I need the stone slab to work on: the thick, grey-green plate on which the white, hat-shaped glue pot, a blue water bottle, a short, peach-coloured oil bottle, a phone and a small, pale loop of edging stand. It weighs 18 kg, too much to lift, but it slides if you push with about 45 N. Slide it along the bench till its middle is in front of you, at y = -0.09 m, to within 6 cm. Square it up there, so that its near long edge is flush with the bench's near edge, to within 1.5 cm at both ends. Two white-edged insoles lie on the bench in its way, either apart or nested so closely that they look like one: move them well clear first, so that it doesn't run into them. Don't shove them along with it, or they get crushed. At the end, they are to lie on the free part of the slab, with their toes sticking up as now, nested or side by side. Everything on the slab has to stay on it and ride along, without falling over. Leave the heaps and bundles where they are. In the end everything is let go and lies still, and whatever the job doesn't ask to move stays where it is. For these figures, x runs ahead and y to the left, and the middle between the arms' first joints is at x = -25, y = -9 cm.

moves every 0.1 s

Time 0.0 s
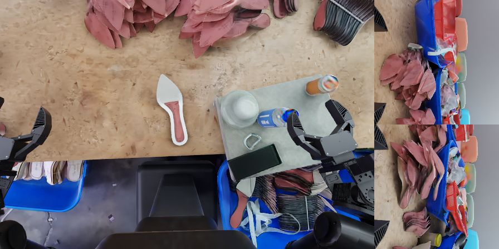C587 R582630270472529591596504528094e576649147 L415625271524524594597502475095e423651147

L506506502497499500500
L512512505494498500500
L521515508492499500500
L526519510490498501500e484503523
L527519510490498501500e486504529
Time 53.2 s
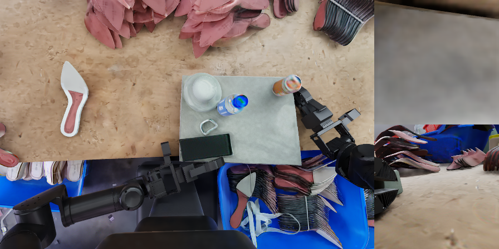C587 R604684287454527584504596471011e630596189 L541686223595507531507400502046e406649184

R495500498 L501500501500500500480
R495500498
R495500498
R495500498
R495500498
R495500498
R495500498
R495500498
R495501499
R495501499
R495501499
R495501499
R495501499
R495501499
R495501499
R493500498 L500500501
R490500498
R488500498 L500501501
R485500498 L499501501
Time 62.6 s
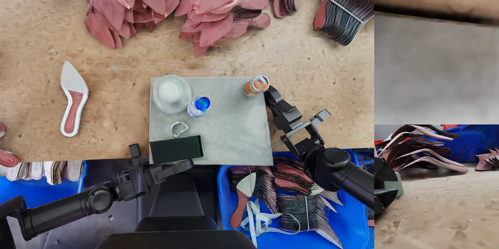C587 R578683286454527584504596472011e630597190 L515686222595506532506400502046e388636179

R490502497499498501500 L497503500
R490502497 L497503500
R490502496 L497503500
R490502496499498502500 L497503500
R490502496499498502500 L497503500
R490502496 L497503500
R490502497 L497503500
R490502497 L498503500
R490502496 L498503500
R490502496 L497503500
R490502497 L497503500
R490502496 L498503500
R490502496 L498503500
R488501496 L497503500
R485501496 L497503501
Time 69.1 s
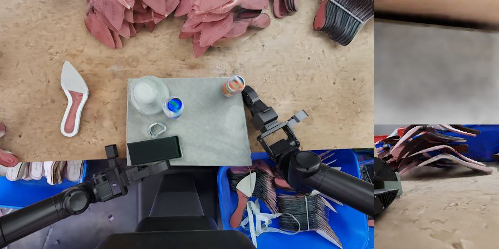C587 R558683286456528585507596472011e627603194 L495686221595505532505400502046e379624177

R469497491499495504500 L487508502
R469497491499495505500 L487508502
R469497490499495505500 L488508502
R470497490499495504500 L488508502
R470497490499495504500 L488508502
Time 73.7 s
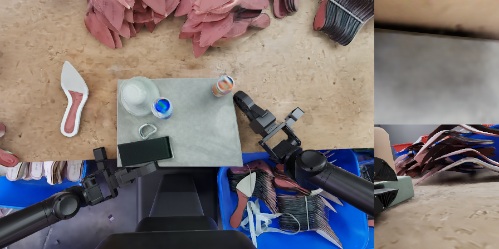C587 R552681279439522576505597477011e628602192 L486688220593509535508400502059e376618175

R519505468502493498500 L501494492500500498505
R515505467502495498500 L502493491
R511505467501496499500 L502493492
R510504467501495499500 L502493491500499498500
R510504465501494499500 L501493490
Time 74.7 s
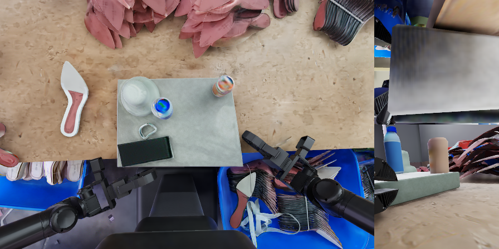C587 R558681244422516561509599486011e632593181 L484686212593509537508400503061e374615173

R512505465501495499500 L503494497500499498484
R512505467501495499500 L503495497500500498488
R511505467502495498500 L503495499500501498480
R511504466502495498500 L503495500500500498483
R511504467501495499500 L503494501501500498488
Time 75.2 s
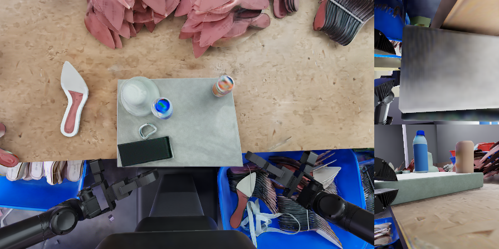C587 R561681226416513552510599491011e632590177 L484686211593509537508400503034e374615173

R510504467501495499500 L503494500501500498481
R508505465502495499500 L502496500500500499484
R507504472501496499500 L501498500500500499488
R497506481500498498500 L501499500500500499488
R488505485501498498500 L500500500500500500491
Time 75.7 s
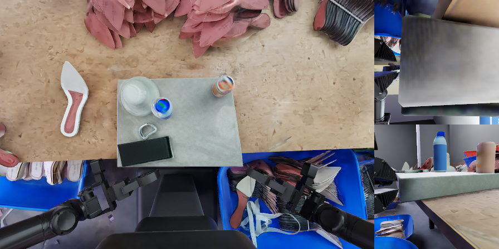C587 R560682213412512546511599494011e632590176 L485685211593507537506400503013e374615173

R477505488 L500500500500500500494
R473506495
R483503498
R486503499 L500500501
R485505500
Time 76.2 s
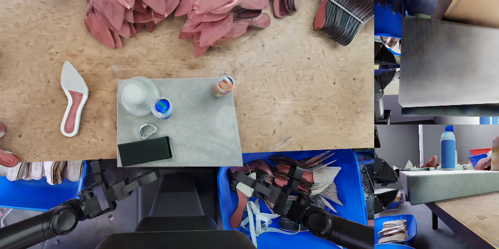C587 R549684211412513545511599494011e631594178 L485685211593507537507400503008e374615173

R485503499 L500500502
R491504502 L500500504
R493504505 L500500505
R497503507 L500500507
R501501509 L500500507
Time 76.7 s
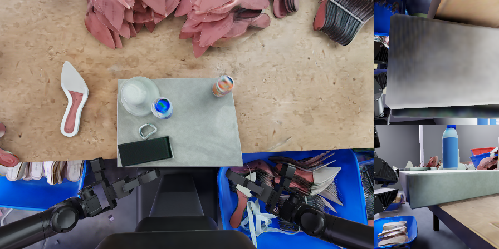C587 R544684212411512545511599494011e631597179 L485685213593507537506400503008e374616173

R503502508 L499500507
R503502508 L499501507
R503502507 L500501507
R503502507 L500500507
R504503507 L499500507
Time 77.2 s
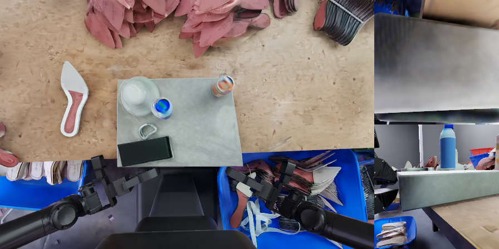C587 R544684214411512545510599494011e631597179 L485685214593507536506400504008e375616174

R504503507 L499499508
R504503507 L498499508
R504502508 L498499507
R504502508 L498499507
R504502508 L498499508
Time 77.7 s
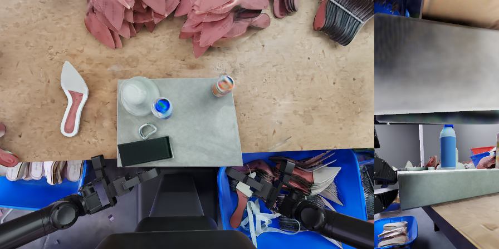C587 R543684214411512544510599493011e631597180 L486685214593507536506400504008e375616174

R504502508 L498499508
R504502508 L498499507
R505502508 L498499507
R505501508 L498499507
R505501508 L498499507
R504502508 L498499507
R505502508 L498499507
R505501508 L498499507
R505501508 L498499507
R505501508 L498499507
R505501508 L498499507
R505501509 L498499509
R505501510 L497499511
R505500510 L496499513
R506500511502502499500 L495499515
R506499512502502499500 L494499516
R506499513502502499500 L494499518502498501500
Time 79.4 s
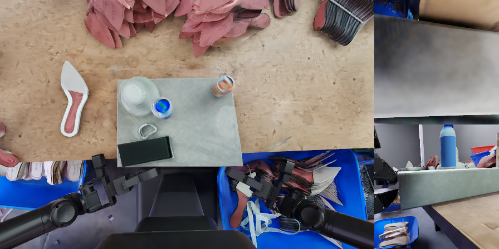C587 R543684214411513544510599492011e631597180 L486685214594507534506400505008e375616174

R506499514503502499500 L493498520503498501500
R506498515503502498500 L492498522503497501500
R507498515503502498500 L492499522503496501500
R507498516503502499500 L492499522504496502500
R507499516504502499500 L493499522504496502500
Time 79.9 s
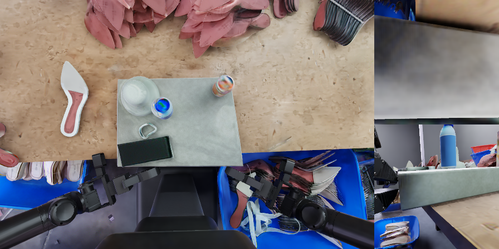C587 R543684215411513543510599491011e631597180 L486685214594507533505400506008e374616175

R507499517504502499500 L493498523504496502500
R507499519504502499500 L493498525504496501500
R507499520503502499500 L493498526504496501500
R507499521503502498500 L493499526504495501500
R507500520504501498500 L494498525504495501500
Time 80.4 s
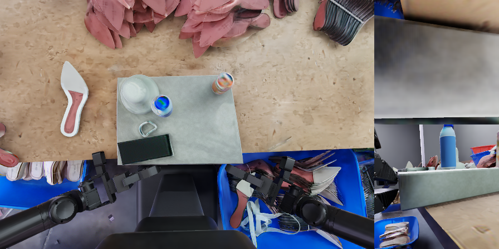C587 R543684217410513542510599492011e631597180 L486685216594507534505400506008e375616175

R508499520503501498500 L494498525504495502500
R508500519503502499500 L494499524504496502500
R508500520503502499500 L494498525504496501500
R508500520503502498500 L494498525503495501500
R508500520504502498500 L494498525503495501500
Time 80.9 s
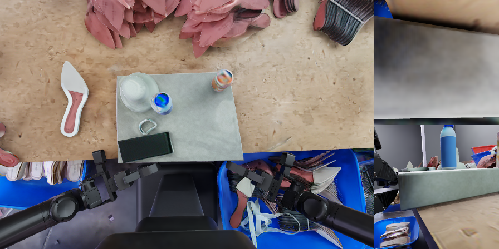C587 R544684220410512541510599492011e631597181 L486685218593507535505400506008e375617175

R508499520503502498500 L494498525504496501500
R508500520503502498500 L494498525504496501500
R508499520503502499500 L494498525504496502500
R508499520503502499500 L494498525504495502500
R508500520503502498500 L494498525503495501500
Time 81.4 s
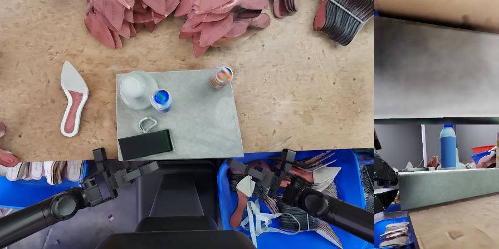C587 R544684222409512540510599492011e631597181 L486685220593507536506400506008e375617176

R508500519503502498500 L493498524503495501500
R507500519503502499500 L493497524504496501500
R507499518504502499500 L493497524504496501500
R507499518504503498500 L493497524504496501500
R506500514504503498500 L495498518504496501500
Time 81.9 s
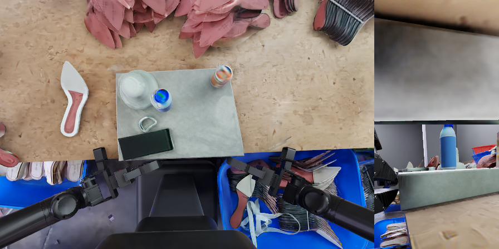C587 R544684223409512540510599492011e631597182 L487685221593507536505400507008e375618176

R504500510503503498500 L497499512504496501500
R503501506503502499500 L499499507504496501500
R502501503503502499500 L500499503503496501500
R502501502 L500499501502497501500
R502501499 L500499498
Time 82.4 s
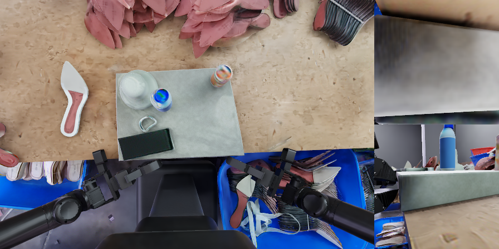C587 R544684223410512542511599495011e631597182 L487685221591507540507400503008e376618174

R503501497 L500499496
R503502496 L500499495
R504503495 L500500493
R504502495 L501500491
R504502494 L501501489
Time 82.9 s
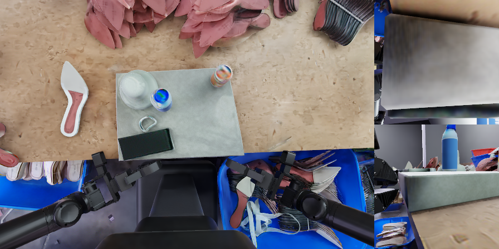C587 R544684221410511542510599495011e631597181 L487685220591507541507400502008e376618174

R504502496 L501500492
R504503499 L501500494
R505503501 L501500496
R505502501 L501501496
R504503501 L501501496
R504503501 L500501496
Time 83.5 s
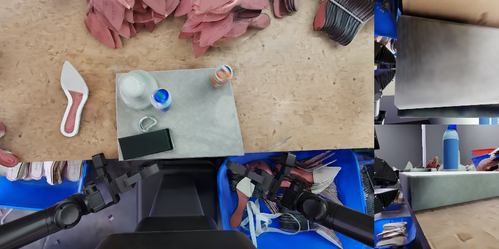C587 R544684220410512542511599495011e631597181 L487685218591507541507400502008e376618173

R503502501 L500500497
R502501500
R502501500
hold
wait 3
R496500500 L496500500
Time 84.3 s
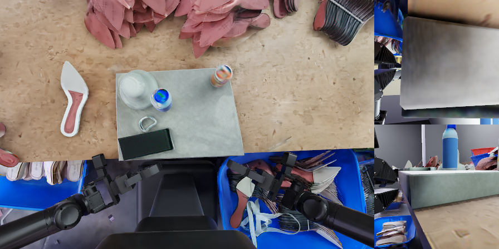C587 R545684220410512542512599495011e631597181 L486685218591507540507400503008e375617173

R492500500 L492500501
R482500500 L483501502
R475500501 L476501502
R481498500 L483502503
R485498500 L486501503
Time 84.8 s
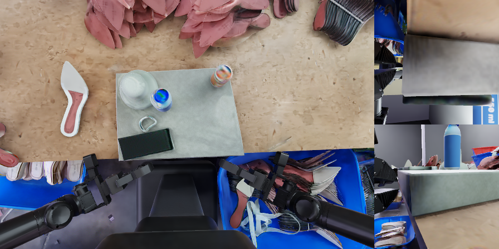C587 R538685221410513543512599495011e630600182 L479685217591507540506400503008e373613174

R484500501 L484499503
R482498500 L482501504
R488498500 L489501503
R491499501 L492501505
R491499502500499500500 L492500505
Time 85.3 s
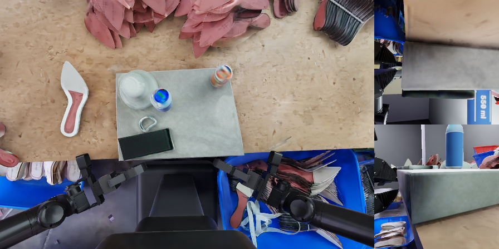C587 R533685221410513543512599495011e629603184 L473685218591507540506400503008e372610174

R492498502 L491500506
R494497502 L495500504
R496498504 L497500506
R497498506 L498500508
R497498507 L498500509
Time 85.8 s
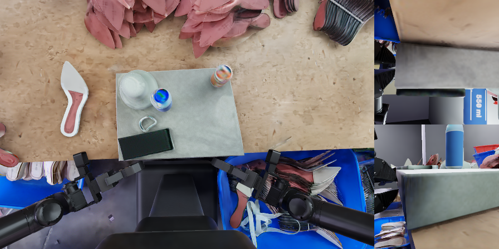C587 R531685223410513542512599495011e629603184 L471685219591507540506400503008e372609175

R498499506 L499500508
R498499505 L500500507
R498499506 L499500506
R498498506 L499500505
R499498505 L499500505
